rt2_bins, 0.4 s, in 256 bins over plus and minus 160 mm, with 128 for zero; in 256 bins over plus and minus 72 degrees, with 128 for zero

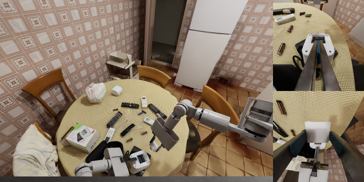R 381 -112 130, -12 30 -95, -85 -52 -6, 53. L 316 14 87, 33 -71 -62, -91 -42 0, 0. Base. Camera 56 -1 879, 75 0 -66, 0 -100 0

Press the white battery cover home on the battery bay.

0 92 189 86 127 133 114 129 128 128 128 128 128 128 255 128 128 128
